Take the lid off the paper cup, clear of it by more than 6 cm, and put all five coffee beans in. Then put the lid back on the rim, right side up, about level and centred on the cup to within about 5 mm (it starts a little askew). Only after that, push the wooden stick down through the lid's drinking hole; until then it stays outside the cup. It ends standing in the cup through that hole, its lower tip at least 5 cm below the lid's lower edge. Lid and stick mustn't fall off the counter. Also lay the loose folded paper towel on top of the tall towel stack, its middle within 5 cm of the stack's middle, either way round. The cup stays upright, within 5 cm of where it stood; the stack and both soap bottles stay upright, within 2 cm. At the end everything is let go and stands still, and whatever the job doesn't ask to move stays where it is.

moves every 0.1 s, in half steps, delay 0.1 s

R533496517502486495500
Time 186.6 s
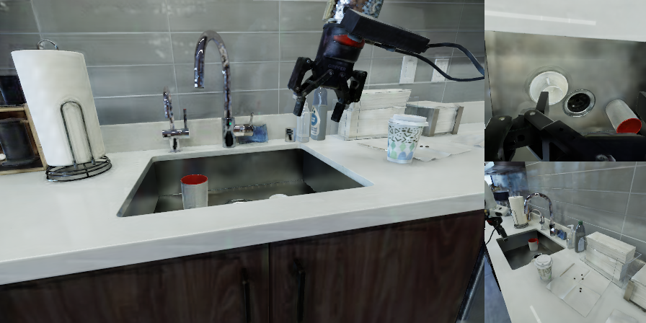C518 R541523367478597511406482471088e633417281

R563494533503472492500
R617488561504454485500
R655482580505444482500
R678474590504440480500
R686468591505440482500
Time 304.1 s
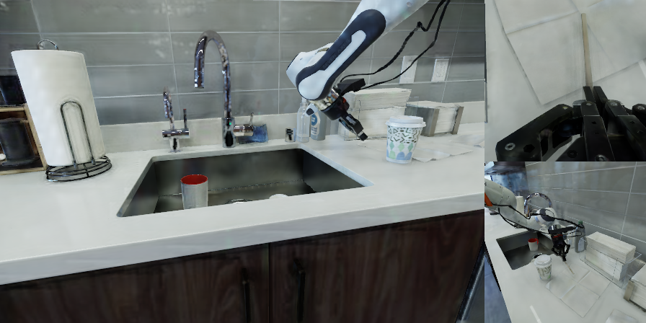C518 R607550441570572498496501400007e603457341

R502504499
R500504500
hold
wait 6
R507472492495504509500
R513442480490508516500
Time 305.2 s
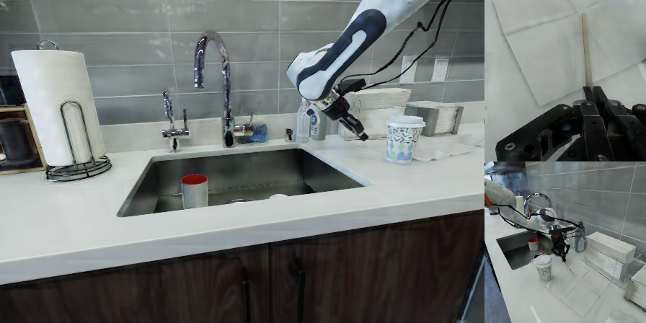C518 R608549441570572497496500400007e606454340

R532408451477518543500
R544386422467528568500
R554372411467530587500
R558366409472530596500
R551368408484528599500
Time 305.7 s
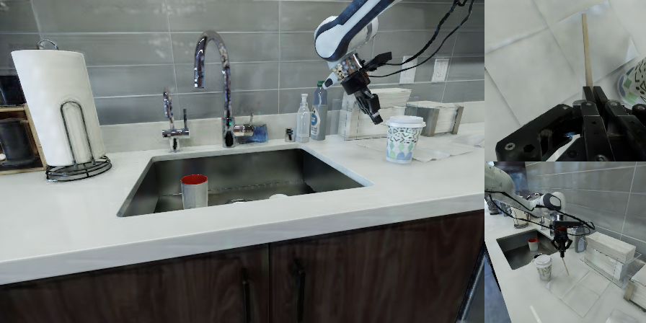C518 R618528431532591475483479404007e620441333

R539374412493524599500
R526382409507522599500
R520386405516522599500
R513398404527524596500
R511406410536526591500
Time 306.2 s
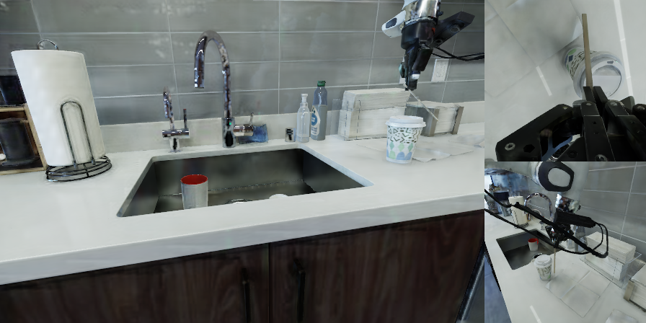C518 R626506419474594477484472405007e636427316

R506426421544526581500
R500438433546528571500
R495454445548528561500
R495464453547528555500
R497482466542524544500
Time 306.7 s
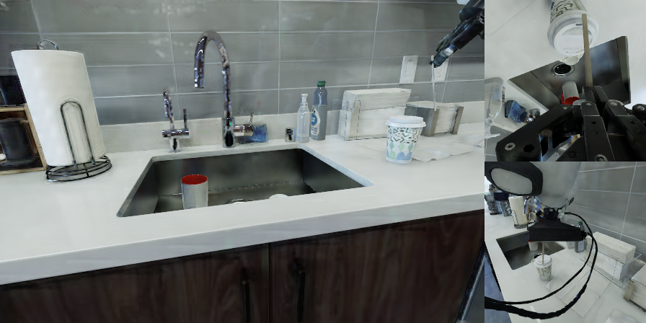C518 R628494407434575506478489403007e642418292

R499496476535520534500
R498506487524514522500
R499510498516510514500
R499506507512508510500
R503502514508506507500
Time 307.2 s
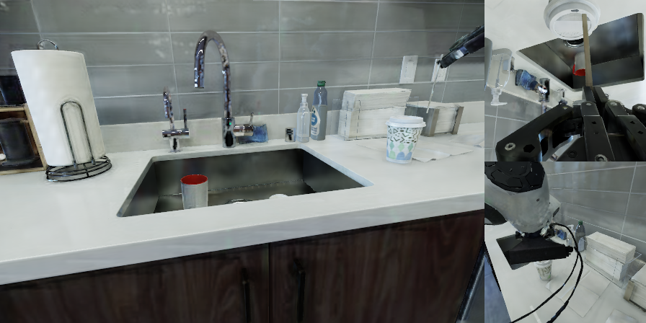C518 R627496402426565519473497404007e642417281

R503494516507506505500
R504490518507506505500
R504488518507506505500
R504488518507506505500
R504488518507506505500
R504488518507506505500
R504490513507504505500
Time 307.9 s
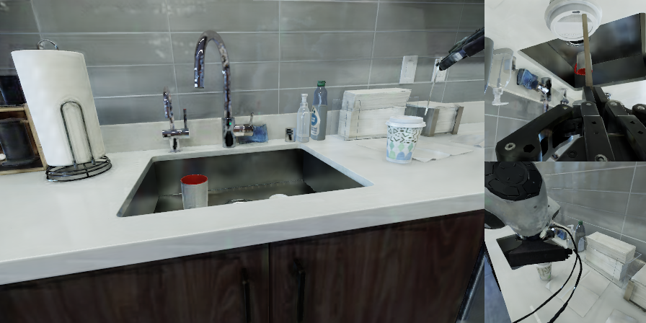C518 R627496404426564521471498404007e642417281

R504494507504502504500
R502498504
hold
hold
hold
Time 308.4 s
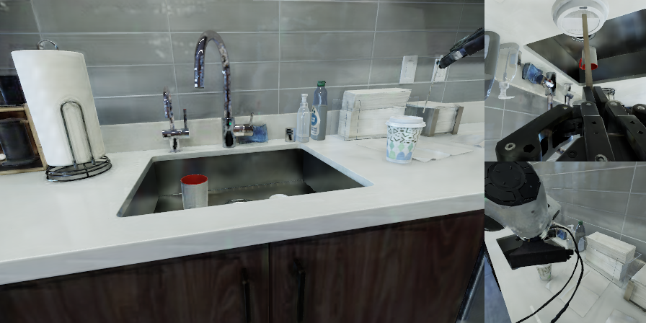C518 R628495404425562523470499405007e643417281

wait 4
R503504501
R505508502
R504512503
R504512503
R502512504
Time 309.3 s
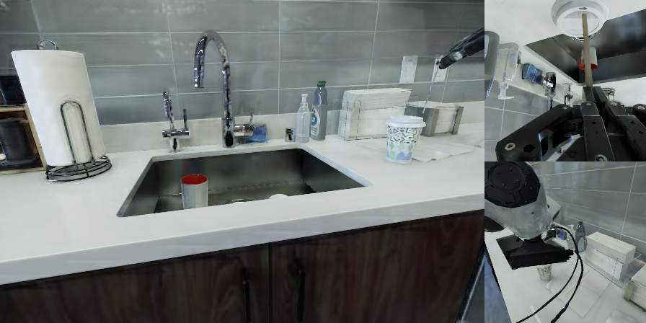C518 R628496404425562523470500405007e643417281

R500510504
R500508504
R500506504
R500506504
R500504504
R500504504
R500502504
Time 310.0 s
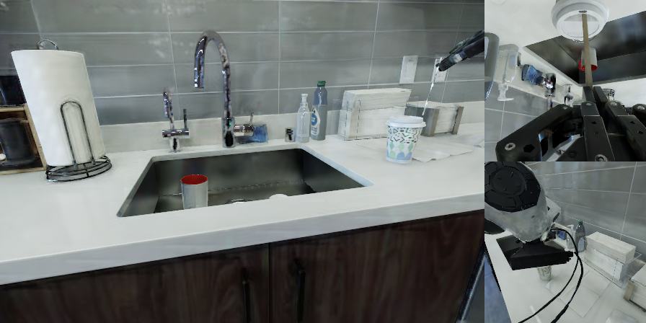C518 R628497404425562523470499405007e643417281

hold
hold
hold
R502498504
R502498504
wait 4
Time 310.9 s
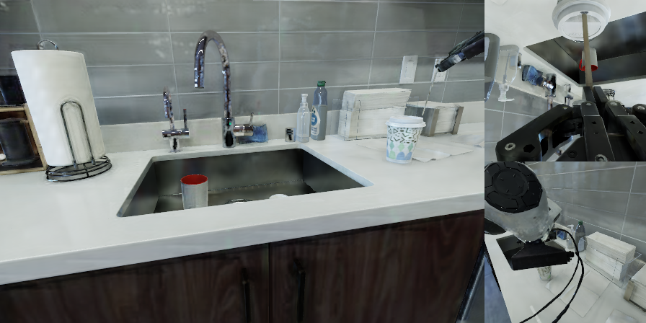C518 R628497405425562523470500405007e643417282

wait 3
R498500496
R498500496
R498502496
R497502495
R497504495
R497506495
R496508496
R496510496
R496512496
R498512496
R498510496
R498508496
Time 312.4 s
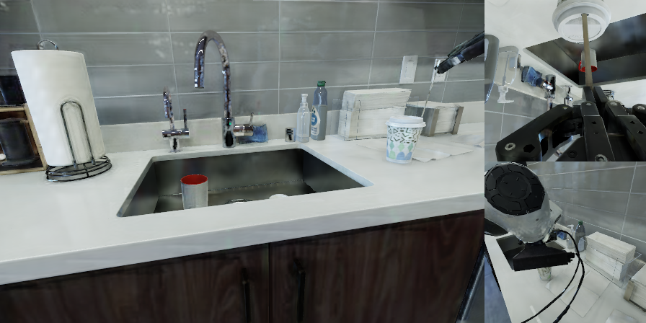C518 R628499405425562522471499404007e643417283

R498506496
R498506496
R498506496
R498506496
R498504496
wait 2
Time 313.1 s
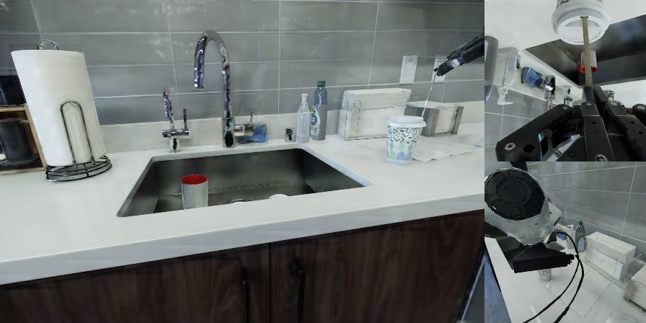C518 R628500404425562523470499404007e643417283

R499496498
R499496498
R499496498
R499496498
R499496498
R499496498
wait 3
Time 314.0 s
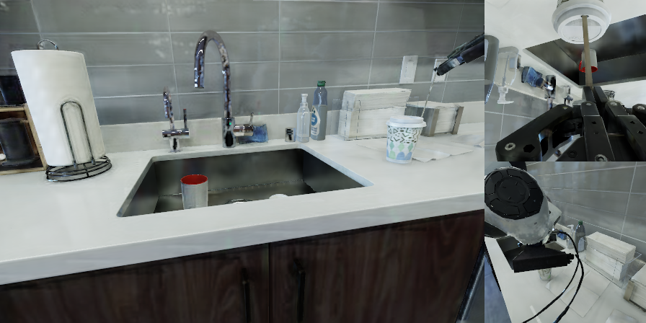C518 R628499404425562523470500404007e643417282

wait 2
R498522501
R495544503
R492568502
R491584504
R491592509
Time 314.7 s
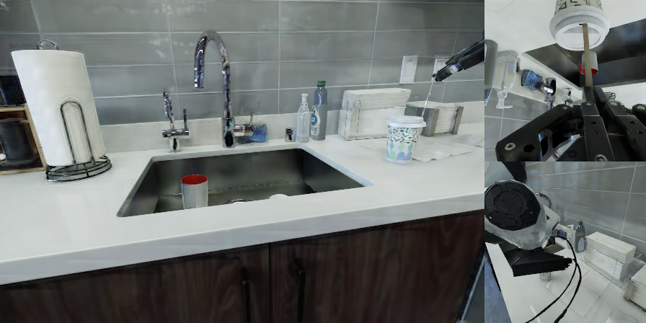C518 R626508403425562524470500405007e643418285

R493596512
R494588514
R495580513
R499554512
R501532511
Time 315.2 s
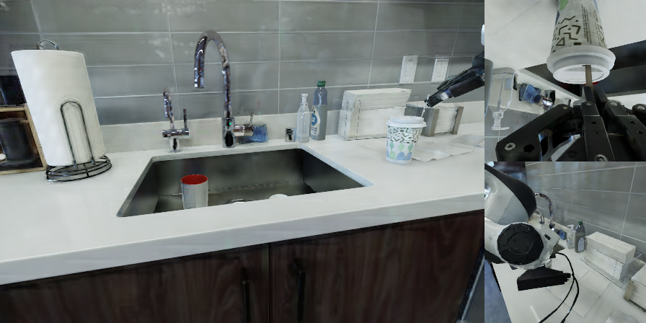C518 R625521404425562523470499405007e643418290

R503514510500498500523
R503506510502500499523
R503504510502500499521
R503504510500500500512
R501504506
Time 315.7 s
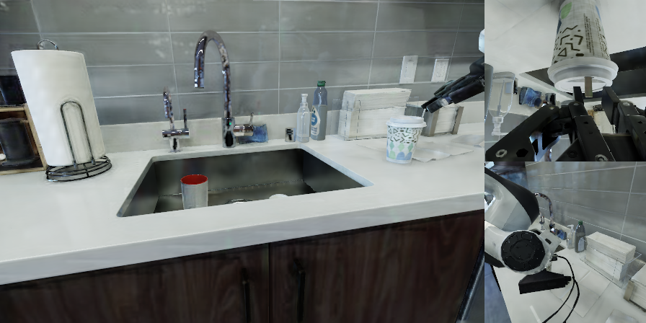C518 R625522404425562524470500405030e643418293

R501502506
R500500504
hold
hold
hold
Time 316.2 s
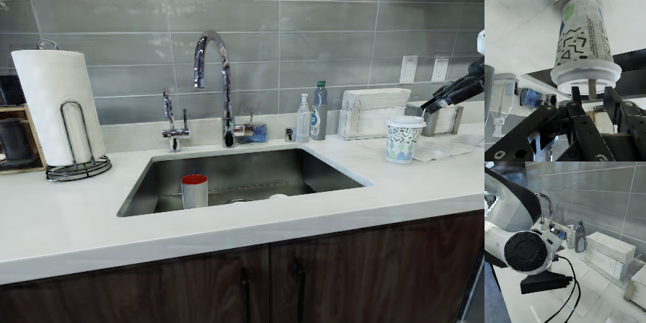C518 R625523405425562523470500405030e643418293

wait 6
R516476492
R534454488
R562446490493504495500
R583446488486508489500
R614472502470520479505
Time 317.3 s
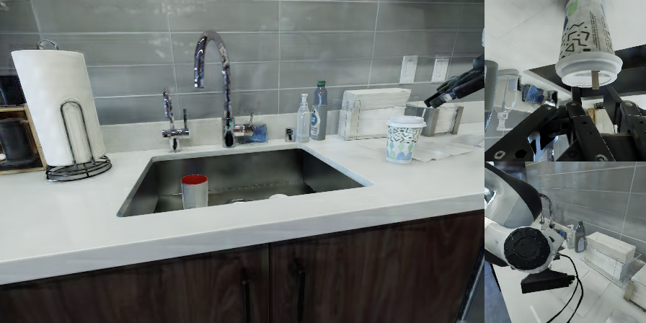C518 R633517406427564524467498406030e644419294

R637496515456530470505
R657524529449538465520
R671542545447542459516
R679560556448546459530
R684568565452546457521
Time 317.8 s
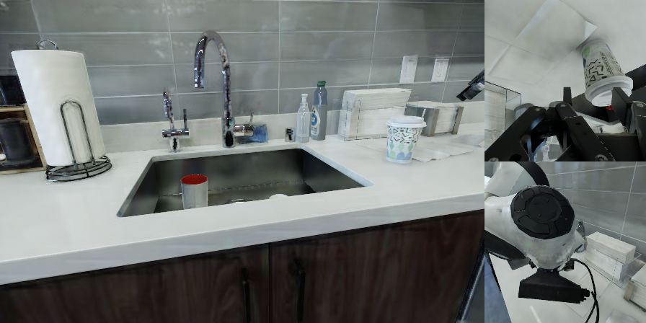C518 R660520411447583518444482419058e646421301

R686574569456548455530
R688574570459548453521
R688572570462552450518
R687570571464556444510
R668568564471554445500
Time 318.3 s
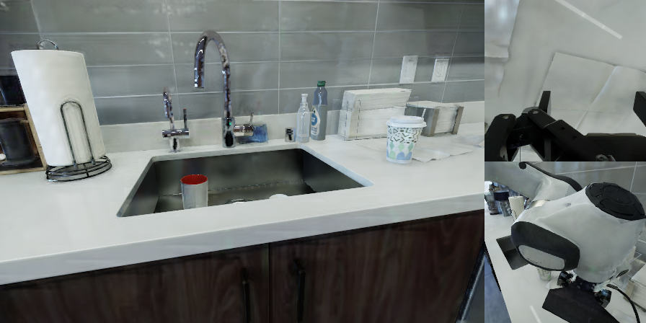C518 R692533422476597508417484446088e648428319

R649566558476550447500
R610564546483538457500
R581558534488528466500
R554538523493516477500
R537516513497510484500
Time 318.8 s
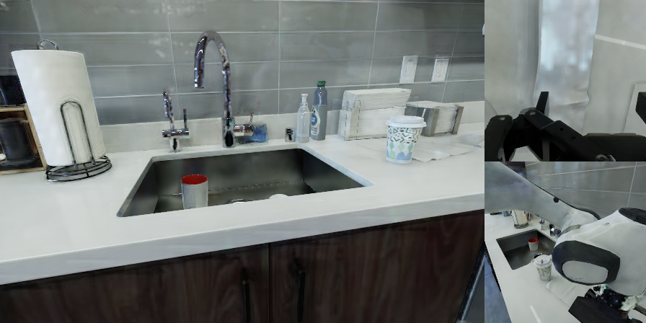C518 R706545428496600502407496464088e649436331

R529500508498506487500
R524492504499504489500
R521490503499502489500
R519492502497502490500
R514496502498502492500
